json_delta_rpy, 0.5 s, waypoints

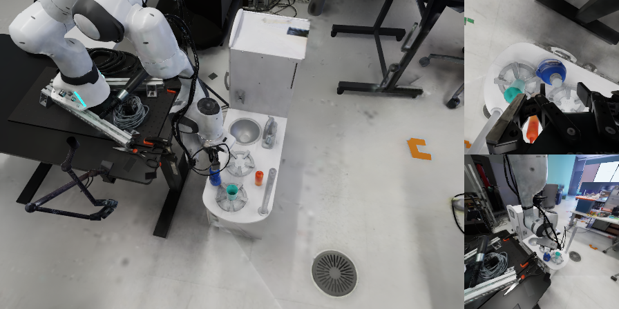R 518 -80 161, -1 0 -100, -49 87 0, 54. Camera 760 -675 1266, -14 50 -85, 96 27 0

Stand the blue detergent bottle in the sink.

{"arm": {"position": {"x": 5.3, "y": -0.1, "z": -48.0}, "rotation": {"roll": 0.1, "pitch": -0.1, "yaw": -0.1}, "grip": 0.62}}
